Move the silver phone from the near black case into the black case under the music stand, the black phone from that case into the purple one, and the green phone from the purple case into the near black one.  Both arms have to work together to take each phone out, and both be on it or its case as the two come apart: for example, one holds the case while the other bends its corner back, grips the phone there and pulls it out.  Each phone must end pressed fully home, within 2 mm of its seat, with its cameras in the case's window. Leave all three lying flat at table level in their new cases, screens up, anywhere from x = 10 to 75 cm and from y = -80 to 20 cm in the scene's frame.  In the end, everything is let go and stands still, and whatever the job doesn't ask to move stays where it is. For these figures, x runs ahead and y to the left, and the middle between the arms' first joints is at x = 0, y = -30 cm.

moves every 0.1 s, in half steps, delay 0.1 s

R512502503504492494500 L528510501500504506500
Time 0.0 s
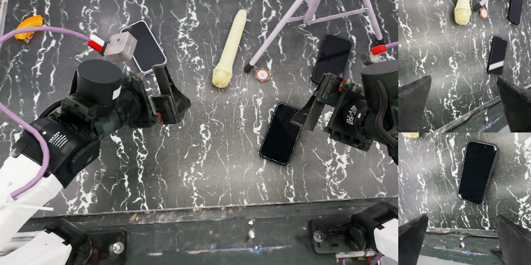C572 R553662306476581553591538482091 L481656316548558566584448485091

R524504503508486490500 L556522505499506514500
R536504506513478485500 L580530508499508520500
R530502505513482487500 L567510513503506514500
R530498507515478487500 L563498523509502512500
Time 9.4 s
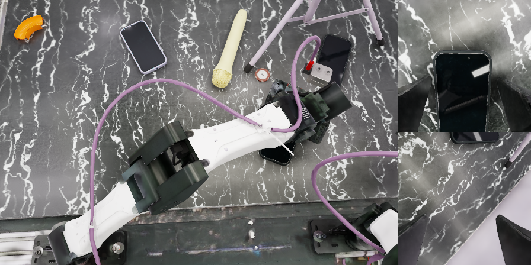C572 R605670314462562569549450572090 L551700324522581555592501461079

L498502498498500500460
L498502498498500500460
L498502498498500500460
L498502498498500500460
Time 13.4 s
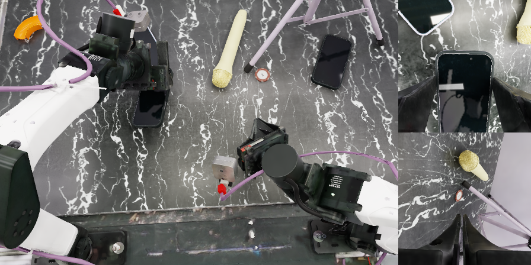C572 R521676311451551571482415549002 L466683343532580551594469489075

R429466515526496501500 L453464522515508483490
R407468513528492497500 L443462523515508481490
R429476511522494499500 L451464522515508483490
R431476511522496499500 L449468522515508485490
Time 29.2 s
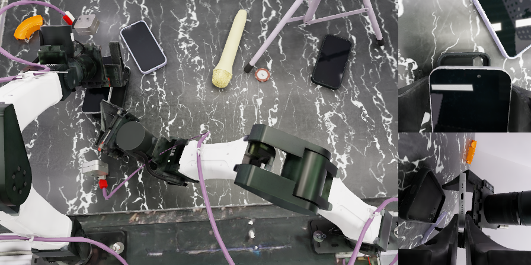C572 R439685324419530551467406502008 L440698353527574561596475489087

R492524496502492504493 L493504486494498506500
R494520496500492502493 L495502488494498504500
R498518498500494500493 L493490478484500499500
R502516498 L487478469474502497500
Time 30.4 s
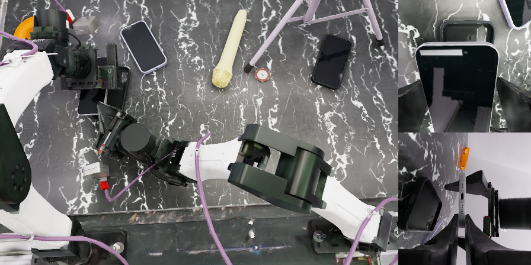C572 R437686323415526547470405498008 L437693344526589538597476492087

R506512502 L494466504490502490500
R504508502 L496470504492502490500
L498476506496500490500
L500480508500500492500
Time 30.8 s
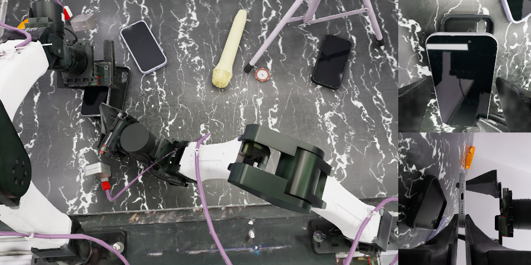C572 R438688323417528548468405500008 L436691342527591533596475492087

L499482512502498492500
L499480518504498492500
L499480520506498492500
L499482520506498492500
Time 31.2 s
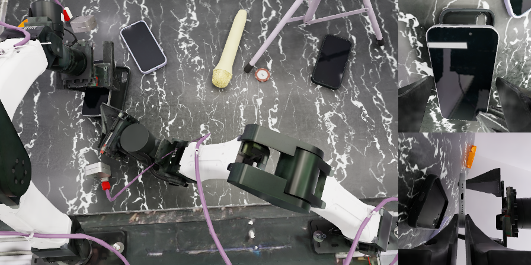C572 R438688323417528548468405500008 L436690342528591532596473492087

L501488512504498494500
L504494508
L504498504
hold
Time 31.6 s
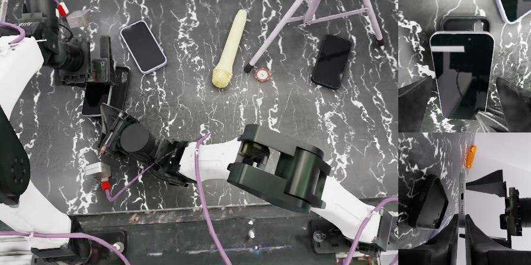C572 R438688323417528548468405500008 L436689344530589534595471492087

hold
hold
hold
hold
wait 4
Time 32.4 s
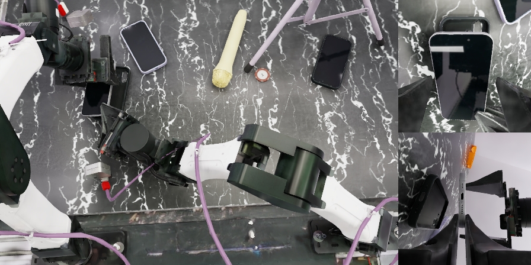C572 R438688324417527548469405500008 L436689344530589534595471493087

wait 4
L496498500
L492498498
L492498498
L494498496
L494498496
L494498496
L494498498
L494498498
L494498496
L496498496
L498498496
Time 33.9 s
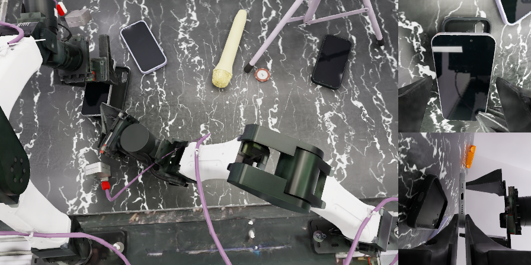C572 R438688324417527548469405500008 L435689344530589534595471493087

L500498496
L500498496
L500498496
L502498496
L502498496
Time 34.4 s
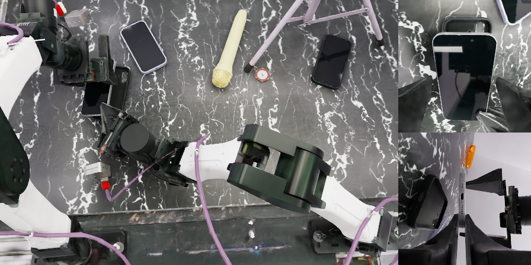C572 R438688324417527548469405500008 L435689344530589534595471493087

L502498498
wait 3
L500498500500502500460
L500498500502502500460
L500498500502502500460
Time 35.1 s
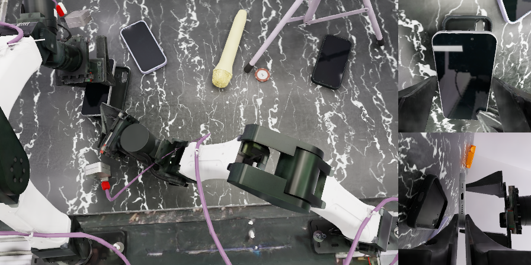C572 R438688323417527548469405500008 L435689343530589533595471493071

L500498500502500500460
L500498500502500500460
L500498500502500500460
R500500500500498500520
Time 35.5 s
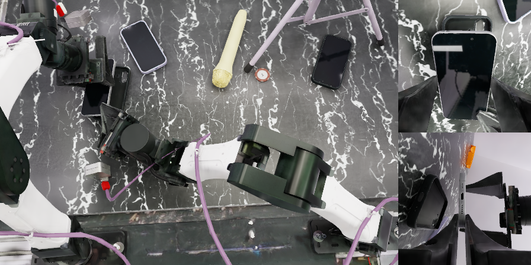C572 R438688323417527548469405500008 L435689343530589533595471493072

R500500500500498500520
R500500500500500500518
R502508500 L500494504
R504512500498500494500 L500492506
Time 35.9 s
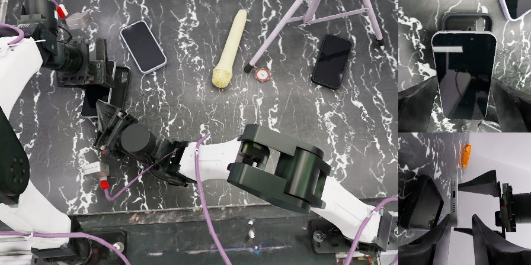C572 R438686324416525548471404499027 L435689342530590533595471492072

R504514498498500494500 L500494506
R504512498496500494500 L500496506
R525504487496500494500 L500498506
R543492474 L502498504
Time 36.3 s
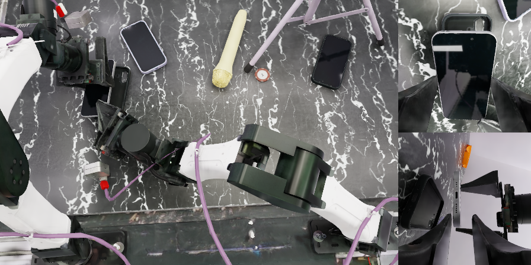C572 R438687323416526548470405499027 L435689343530589534595471492072

R564478459498508496500 L500500504
R568448451502518500500 L500498504
R560448457502522502500 L498498504
R557446449502530502478 L468500502500506510490
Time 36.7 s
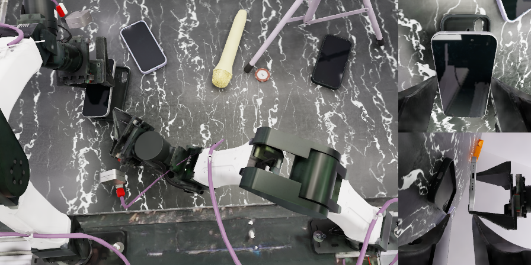C572 R450688316421532552463407501024 L436689343530589534595471492072

R562448451502536502478 L438502499501514520490
R564454461502538500486 L426504498501516524490
R572458461502542500500 L412508496501520530490
R578462462502546498505 L410512490498524534490
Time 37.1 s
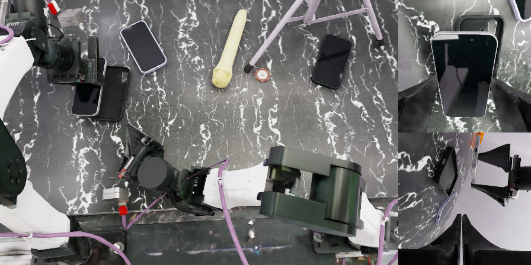C572 R456684309427532560462408503002 L427688344524590536597479488072

R578468466502544496500 L418514488496526532490
R582468460502546496500 L424526488494524532490
R586466458502548496500 L430536491495522528490
R584472466502544496500 L444542491493518524490
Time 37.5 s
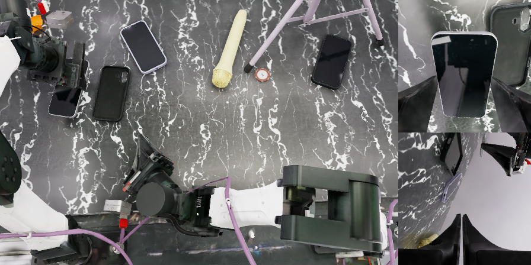C572 R465680300441534573459409510002 L415689343514592536597494477071

R586474462502544494500 L460556492493514518490
R590476462504546494500 L474572493491510512490
R586478464504544492500 L487584489490508508490
R578472464506540494500 L490588492490506504490
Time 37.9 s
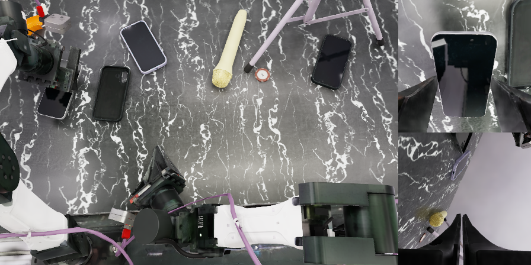C572 R476681294455537581455412516002 L412694343512593535596498473071

R566462469506538498500 L490570494492504504490
R559454473508536502500 L492550496494502504490
R553450475508534504500 L492534496494502504490
R553454477508530502500 L492528494494502504490
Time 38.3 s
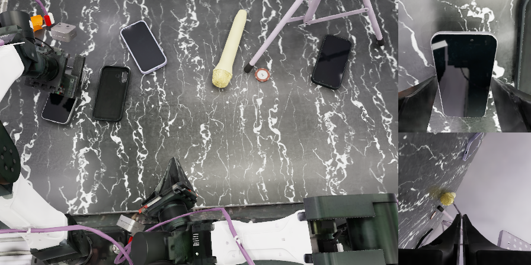C572 R481680289466538586455413521002 L412698343511593535596499473071

R543458484508524502500 L495530488492502504490
R539462488510522502500 L495530488492502502490
R537464488510520500500 L497528486492502502490
R531464487512518501500 L497522488492500502490
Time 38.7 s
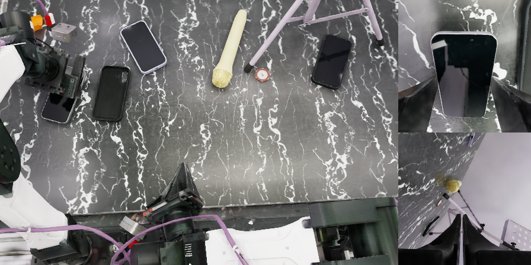C572 R486677287474539588458413526002 L411700343511594534596499472072

R523470489512512501500 L498512492
R522476491512512499500 L500506496
R522480491512512497500 L500504496
R521478489512512497500 L502504496
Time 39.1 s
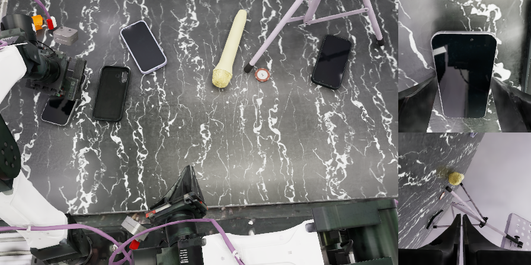C572 R489677285478540589459413528002 L411701342510594533596500472071

R521476487512512497500 L502504496
R517476489514508497500 L502504496
R512476495514506497500 L502502496
R508476498514504499500 L502504496
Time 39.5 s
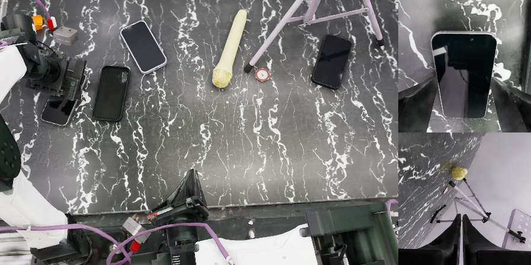C572 R491676284481540590460414530002 L411701342510594533596500472071

R504476500514502499500 L502502496
R500476500514502499500 L502502496
R500476500514502499500 L502502496
R498480500512500499500 L502502496
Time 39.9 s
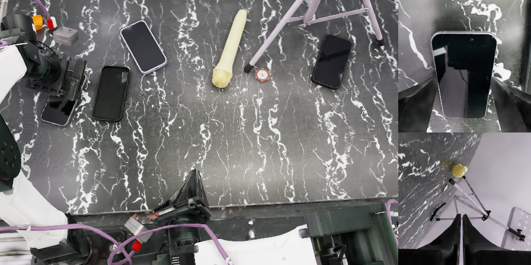C572 R491675284483538591459413529002 L411701342510594533596500472071

R500484500508500500500 L502502496
R502490500 L502502498
R502496500
hold
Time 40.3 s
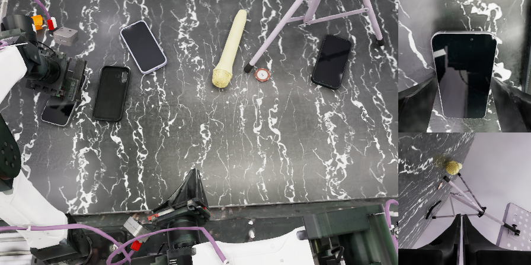C572 R491674284483534592459412525002 L411701342510594532596500472071

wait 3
L502502498
hold
L502502498500500498519
L502502498500500498519
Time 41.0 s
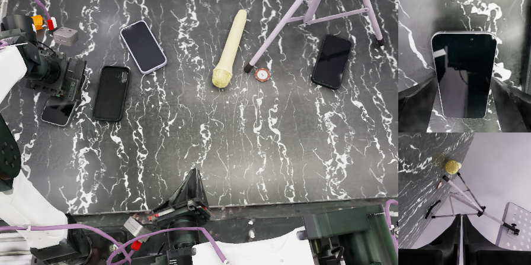C572 R491673284483534592459412525002 L411701342510594532596500472071

L502502498500500498518
hold
hold
hold
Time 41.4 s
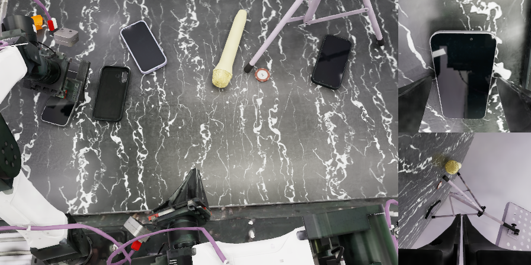C572 R491673284483534592459412525002 L411702342510594532596499472089

hold
L504464504
L508428506502498498500
L529416523504488500500
L548408548512478503500
L553414559518474505500
L561430565518468505500
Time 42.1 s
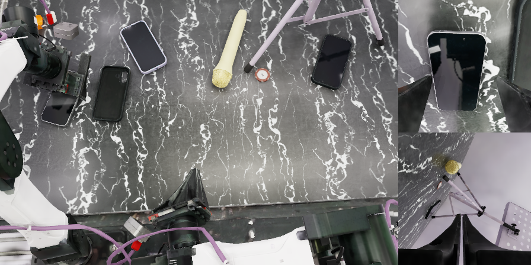C572 R491673284483534592459412525002 L417696344511595530597496477089

L557442569520460507500
L549448572522458509500
L552460579522456509500
L556468583522454509500
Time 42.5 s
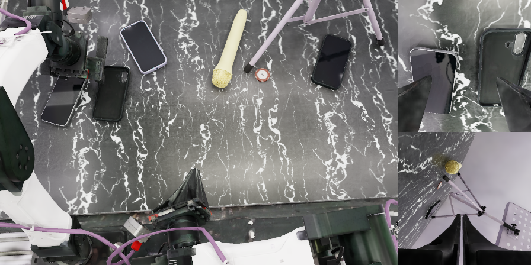C572 R491674284483534592459412525002 L429692351504594535600498492089

L550472585522456507500
L552470589524454507500
L554466591528452507500
L550464589528454509500
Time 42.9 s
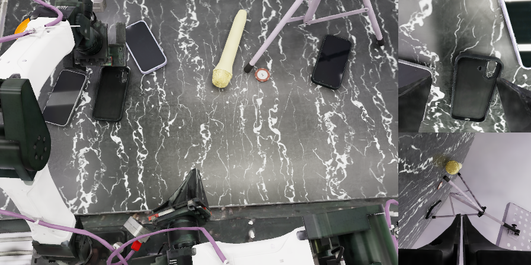C572 R491674284483535592459412525002 L439693360496592539600500509089

L556466585526454509500
L554464583526454507500
L548464576524456507500
L529468555520464507500
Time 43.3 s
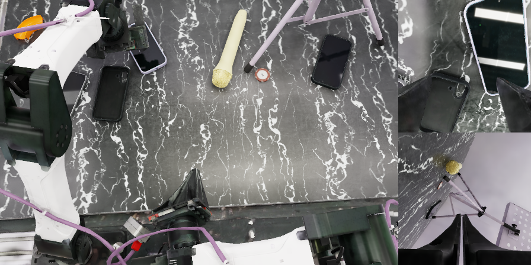C572 R491674284483535592459412525002 L448692369490589544597500523089

L520468545516468509500
L514468539516470509500
L516466543516474509500
L518468537516478509500
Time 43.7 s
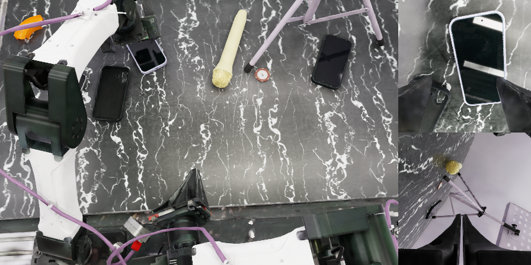C572 R491674284483535592459412525002 L453692374484588544594500535089

L514470533514480509500
L511470529514482509500
L507468528514482509500
L507468528514484509500
